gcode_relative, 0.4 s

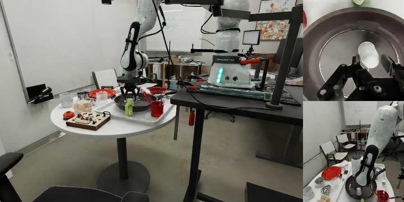R 553 30 71, 0 0 -100, 95 31 0, 50. Camera -16 935 430, 39 -86 -33, -91 -42 0

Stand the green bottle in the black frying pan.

G91 G1 X-4.9 Y11.1 Z49.7 A0.0 B0.0 C0.0 S49.6
